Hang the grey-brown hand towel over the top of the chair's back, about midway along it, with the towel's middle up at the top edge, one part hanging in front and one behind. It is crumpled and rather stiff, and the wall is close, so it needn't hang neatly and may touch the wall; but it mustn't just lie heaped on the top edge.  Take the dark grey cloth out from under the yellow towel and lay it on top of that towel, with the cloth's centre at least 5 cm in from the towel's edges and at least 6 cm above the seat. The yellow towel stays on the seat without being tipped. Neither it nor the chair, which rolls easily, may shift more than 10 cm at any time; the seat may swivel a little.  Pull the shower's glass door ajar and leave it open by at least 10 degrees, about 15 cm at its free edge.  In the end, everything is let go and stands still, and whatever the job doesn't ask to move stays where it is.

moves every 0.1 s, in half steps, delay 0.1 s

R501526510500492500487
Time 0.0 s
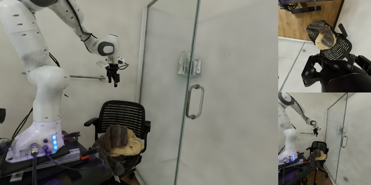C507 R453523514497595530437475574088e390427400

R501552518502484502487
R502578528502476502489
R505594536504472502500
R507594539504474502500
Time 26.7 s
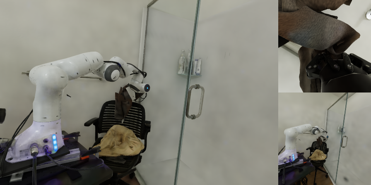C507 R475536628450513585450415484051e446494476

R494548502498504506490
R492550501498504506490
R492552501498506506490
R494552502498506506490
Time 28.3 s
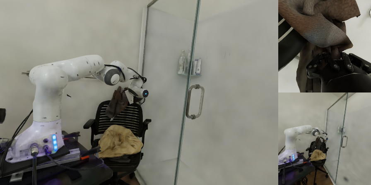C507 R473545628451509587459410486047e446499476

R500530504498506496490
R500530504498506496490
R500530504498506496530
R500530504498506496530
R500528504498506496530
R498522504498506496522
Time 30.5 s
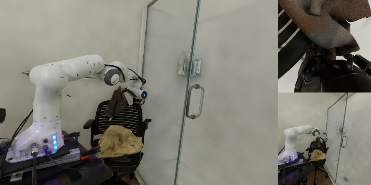C507 R473549628454511588457411488077e447498476

R544460419
R535462432
R529456434
R520456441
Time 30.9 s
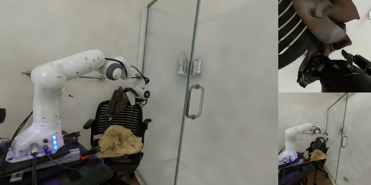C507 R480546619455512588456411489077e451489470

R516458447
R509464463
R510464467
R510466473
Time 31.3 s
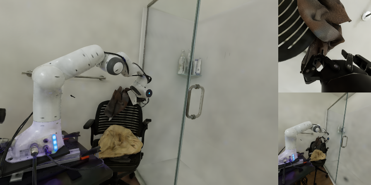C507 R483544611455512588456411490077e453482466

R510466475
R512468479
R511468481
R511468485
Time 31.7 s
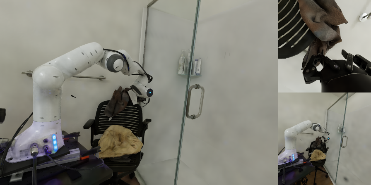C507 R484542607454513588456411490077e454479463

R511468487
R511468487
R511468491
R508470497
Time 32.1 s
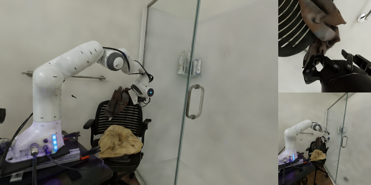C507 R485541605454513588456411490077e454477462

R506472500
R506474504
R506474504
R506474506
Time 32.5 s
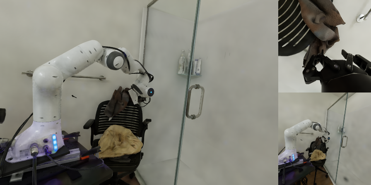C507 R485541604454513588456411490077e454476461

R508478505
R508484505
R508492507
R506498506
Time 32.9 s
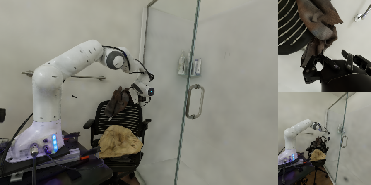C507 R485538604454511588456411488077e454475461

R504500506
R502504504
R502506504
R502506504
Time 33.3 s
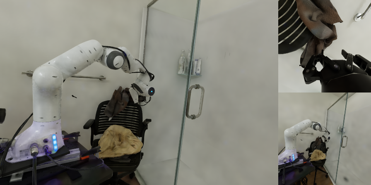C507 R486537604454510588456411487077e454475461

R502506504
R500504504
R500504504
hold
hold
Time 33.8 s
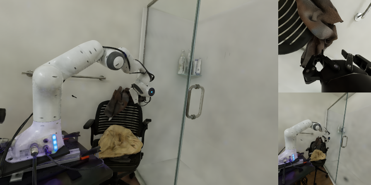C507 R486538604454510588457411488077e454476461

hold
hold
hold
hold
R504492502495504486460
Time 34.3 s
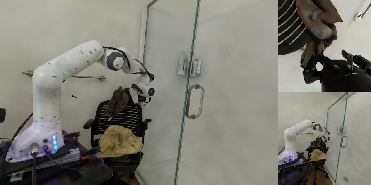C507 R486538605454510588457411487077e454476461

R510484505492508471460
R513478509487514457460
R511472509486516447460
R508468505484516443460
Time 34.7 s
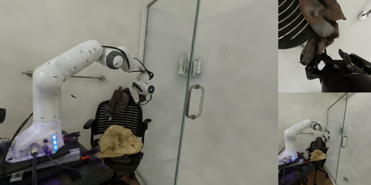C507 R488536607459516590449415491051e452474462

R504472496482516443460
R505478488482516443463
R507482484480514442472
R509488487480514442481
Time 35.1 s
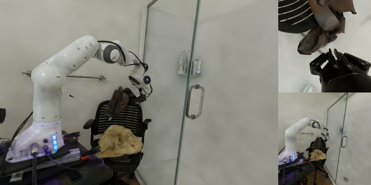C507 R490530611472529591429429501014e445467464

R511492493480514442491
R512500503482514443500
R513508513482514443500
R516514525482514443500
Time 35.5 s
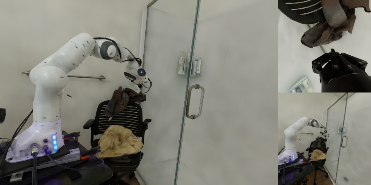C507 R492528614488541590415449512000e439463466

R521516538484516443500
R525516544486514447500
R527520546489514453500
R529522542491512461500
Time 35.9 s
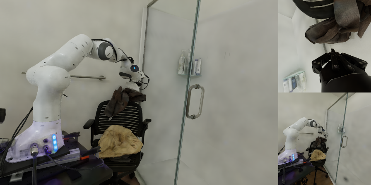C507 R493528619505549587406473520000e433465472

R528518528494510471500
R528514522496510476500
R529510518496510478500
R527506518495510480500
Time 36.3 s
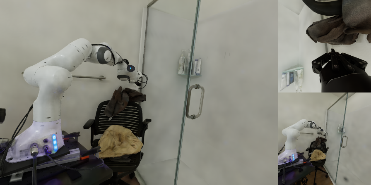C507 R493531623513551585404485524000e429471477

R523508518495508480500
R521508520497508480500
R521510518497508480500
R521510512497508484500
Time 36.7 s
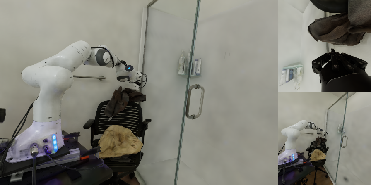C507 R495531627520551584404494526000e426475480

R520508507499508488500
R518506501499506490500
R518504497501506492500
R518504495500504494500
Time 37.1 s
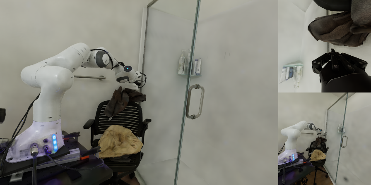C507 R495531629523551583404498528000e425478482

R519504493500504494500
R514504495
R510504497
R506502498
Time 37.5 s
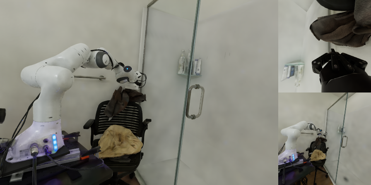C507 R497532628526550583404500529000e425479482

hold
hold
hold
hold
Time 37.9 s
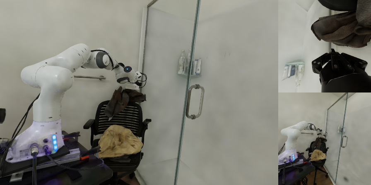C507 R498532628526550582405501530000e425479482

hold
hold
hold
hold
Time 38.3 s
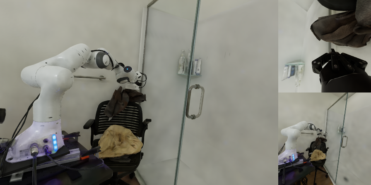C507 R498532628526550583404501530000e425480483

R498502504
R495506508498498500500
R493508514500496500500
R491510517
R491512519500494502500
R488512521500494502500
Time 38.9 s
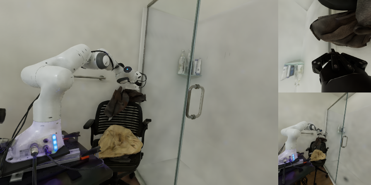C507 R497532629526550583404501529000e425481483

R488512521500494504500
R486512523500494504500
R486512523498492504500
R486510523498492504500
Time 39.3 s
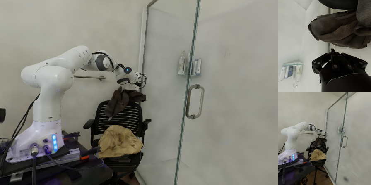C507 R497534631524550583404501527000e426483484

R488512521498494504500
R490512521498494504500
R488514521498494502500
R488514521498492502500
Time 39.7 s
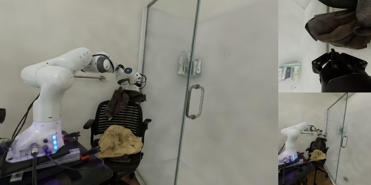C507 R495535633522550584403501525000e426487485

R486514521498494502500
R489516519498494502500
R489518515498494502500
R489520515498494502500
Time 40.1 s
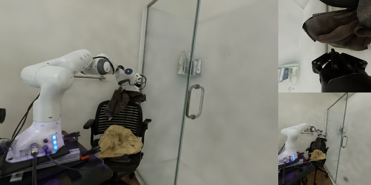C507 R495536635521550584403501523000e426490485

R489522515498494502500
R489518513498496502500
R489520511496496504500
R491520507496496504500
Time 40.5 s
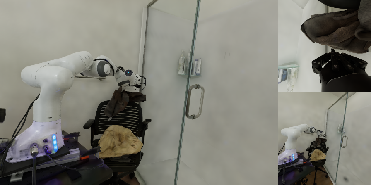C507 R494539637520550584403501523000e426493486

R492522505496496504500
R492522505
R492522505
R492522505
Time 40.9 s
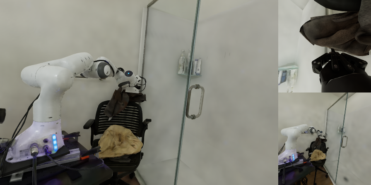C507 R494541637519550584403500522000e427495486

R492522503
R492522503496496502500
R492522503
R492522503
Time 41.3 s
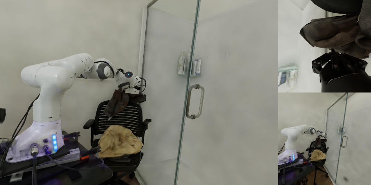C507 R494544637519551584403500522000e427497487

R492524503496496502500
R492524503496496502500
R492526503496496504500
R492530501496498504500
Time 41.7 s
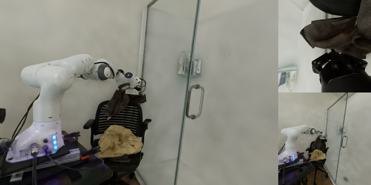C507 R494546637519551584402501522000e427498487

R492530501496498504500
R492530501494498504500
R492530501494496504500
R492530501494496502500
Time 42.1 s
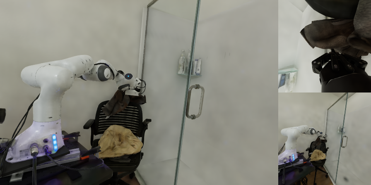C507 R494549637519552583403500522000e427500487

R492530499494496502500
R492528499496496504500
R492526499496498504500
R492526499496498504500
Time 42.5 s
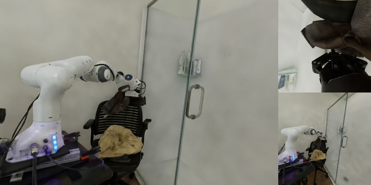C507 R494552636519553583402500522000e427502487

R490526499496496504500
R490526499496496504500
R490524501496496502500
R490524501496496502500
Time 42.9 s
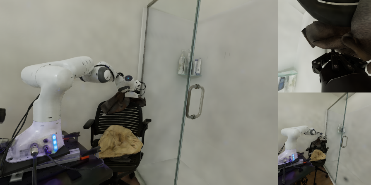C507 R494555636519554582403500522000e427503487

R490524501496496502500
R490526501496498504500
R490526499496498504500
R490524499496498504500
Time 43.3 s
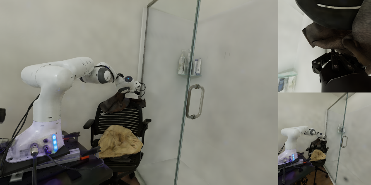C507 R494557635519555582403500522000e427504487

R490518501
R492512501
R492508503
R492506503
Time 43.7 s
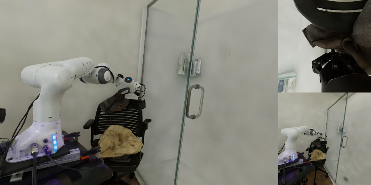C507 R493559635519555581403500522000e427505487

R492506503
R492506503
R492504503
R494504502
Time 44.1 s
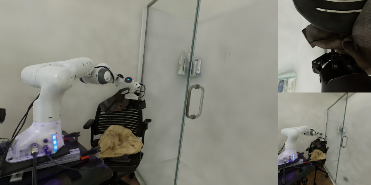C507 R493560635518555581402499522000e427505487

R496504502
R496502502
R496502500
hold
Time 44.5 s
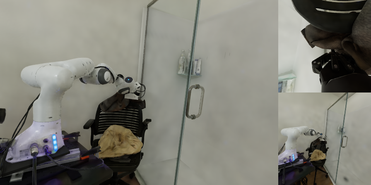C507 R493560636517556581402499521000e427505487

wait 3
R505476492
R511450487
R518424475
R523404464
R522400445498504500500
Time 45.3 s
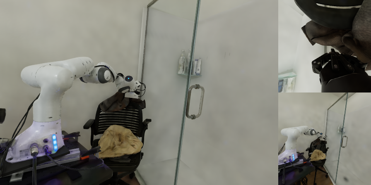C507 R493557636517555581402499521000e427504487

R517404431496506500500
R506414416496508500500
R499422406496510500500
R491428399494510500500
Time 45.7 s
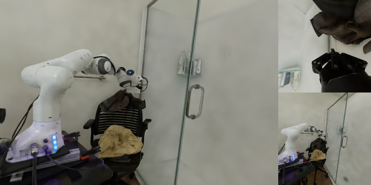C507 R499541630521554581403499526000e428487484

R490430395494510500500
R486450413494506498500
R483470433494502498500
R481488453
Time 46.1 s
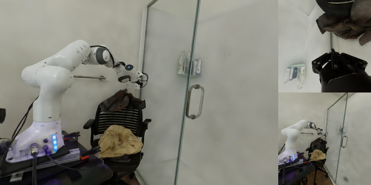C507 R501532622525555580405499531000e426473479

R482498465
R486500473
R490496477
R491496481
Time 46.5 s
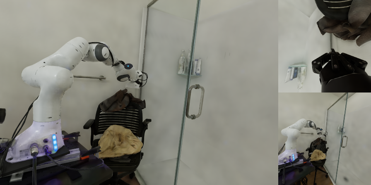C507 R499531618526556579405500531000e425468477

R495496486
R499500490
R500504496
R502506500
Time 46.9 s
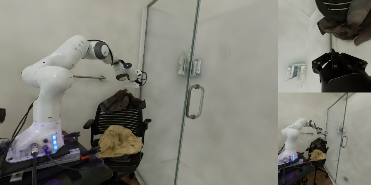C507 R498530616526556579405501531000e425465475

R502504504
R502502504
R502500506
R502500506
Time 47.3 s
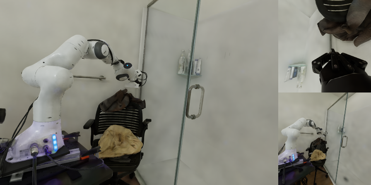C507 R498531615526556578405501530000e425465475

R504500506
R504500506
R504500506
R504500506
R504500506
R504500506
R504502504
R502502504
R502502502
hold
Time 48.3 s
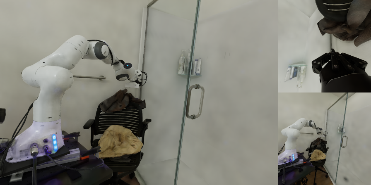C507 R498531616526556579405501530000e425466475

hold
hold
hold
R483498479500498502500
R465496457498494502500
